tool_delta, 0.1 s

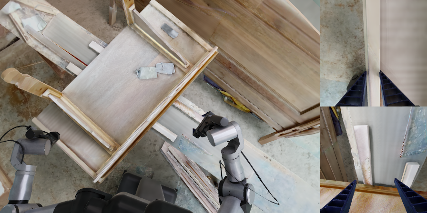R 255 1081 108, -7 98 21, -57 14 -81, 80. L -521 1189 17, -14 98 14, 64 -2 77, 28. Camera 1220, 5 98 18, 100 -5 0

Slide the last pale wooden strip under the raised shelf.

R503501497500500500500 L493499498502497500472
